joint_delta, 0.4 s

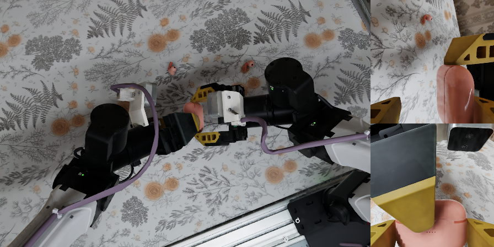R joints 18 76 23 23 -46 -30, 256 -85 115, 32 88 -36, 95 -29 12, 60. L joints -45 99 47 20 34 -50, 258 -59 104, 14 -88 -45, -26 -47 84, 60. Camera 133 -6 762, 18 -8 -98, -36 -93 1

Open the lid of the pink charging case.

R500501500500501496495 L521498490504515524499
